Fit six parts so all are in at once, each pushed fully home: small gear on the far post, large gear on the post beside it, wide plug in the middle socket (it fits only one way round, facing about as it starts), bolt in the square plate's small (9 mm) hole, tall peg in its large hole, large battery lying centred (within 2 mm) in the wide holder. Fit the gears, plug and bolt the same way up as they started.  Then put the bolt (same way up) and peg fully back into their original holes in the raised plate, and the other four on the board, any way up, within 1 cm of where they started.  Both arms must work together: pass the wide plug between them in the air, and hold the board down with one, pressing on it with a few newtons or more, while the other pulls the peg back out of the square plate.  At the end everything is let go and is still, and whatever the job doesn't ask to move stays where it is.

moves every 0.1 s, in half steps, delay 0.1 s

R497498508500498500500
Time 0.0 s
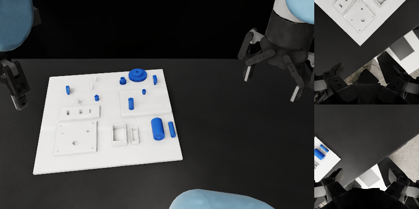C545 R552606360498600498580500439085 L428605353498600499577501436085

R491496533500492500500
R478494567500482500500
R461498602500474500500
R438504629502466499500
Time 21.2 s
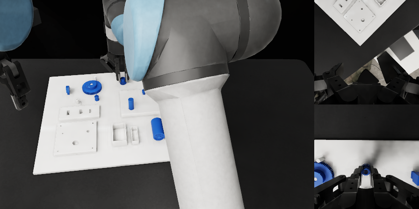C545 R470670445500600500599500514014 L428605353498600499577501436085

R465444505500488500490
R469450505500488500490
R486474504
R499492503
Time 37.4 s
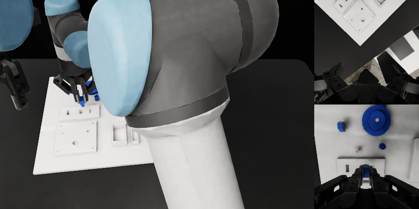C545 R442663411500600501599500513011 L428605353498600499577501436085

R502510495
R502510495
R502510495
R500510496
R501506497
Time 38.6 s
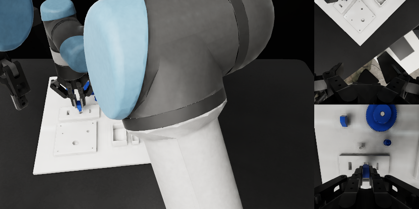C545 R441665410500600500599500513011 L428605353498600499577501436085

R502508499
R500508500
R500508500
R500508500
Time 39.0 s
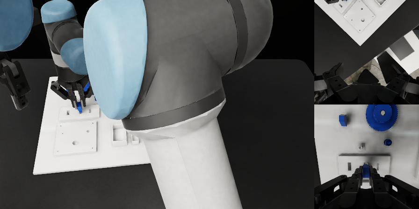C545 R441666410500600500599500513011 L428605353498600499577501436085

R500506500
R500506500
R500504500
R500504500
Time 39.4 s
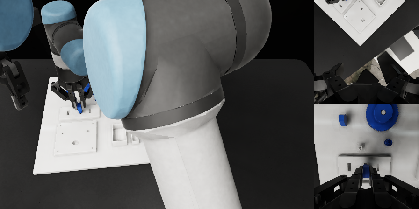C545 R441667410500600500599500513011 L428605353498600499577501436085

R500504500
R500504500
R500504500
R500504500
R500504500
hold
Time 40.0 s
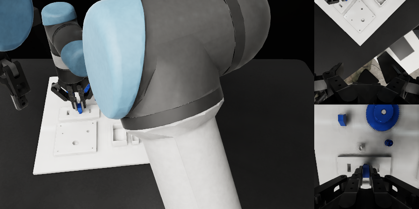C545 R441668410500600500599500513011 L428605353498600499577501436085

R500504500
hold
R500504500
R502504499
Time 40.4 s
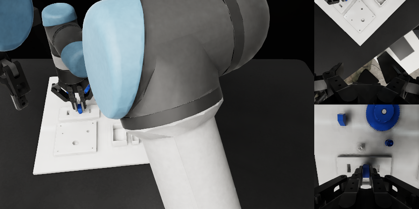C545 R441668410500600500599500513011 L428605353498600499577501436085

R502504499
R500504500
R500504500
R500504500
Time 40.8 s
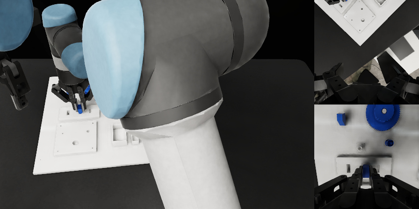C545 R441669410500600500599500513011 L428605353498600499577501436085

R500504500
hold
hold
R500502500
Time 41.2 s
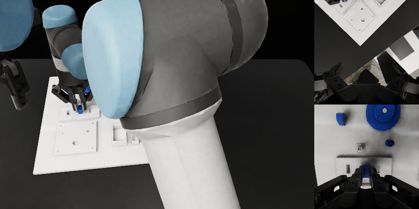C545 R441670410500600500599500513011 L428605353498600499577501436085

hold
R500504500
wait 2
R500504500
R500504500
R500504500
R500504500
R500504500
R500504500
R500504500
R500504500
R500504500
R500504500
R500502500
R500500500
R500500500500500500520
R500500500500500500520
R500496500500500500520
R500490500500500500510
